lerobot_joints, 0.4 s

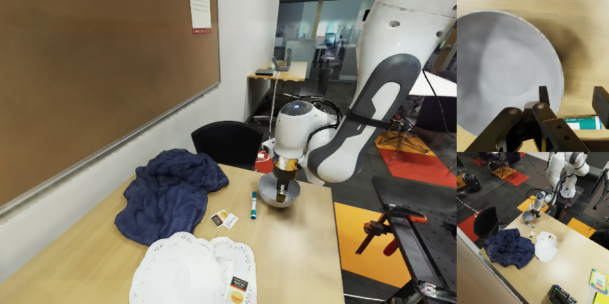R joints -4 38 -11 -130 -14 168 0, 493 -148 110, -2 -17 -99, -2 99 -17, 46. Camera 513 365 604, 27 -79 -55, -95 -32 -1
{"j1.pos": -3.5, "j2.pos": 37.8, "j3.pos": -10.9, "j4.pos": -129.9, "j5.pos": -14.4, "j6.pos": 168.3, "j7.pos": -0.1, "grip.pos": 53}

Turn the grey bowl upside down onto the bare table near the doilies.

{"j1.pos": -3.8, "j2.pos": 38.2, "j3.pos": -11.1, "j4.pos": -129.2, "j5.pos": -15.6, "j6.pos": 169.0, "j7.pos": 1.1, "grip.pos": 52}
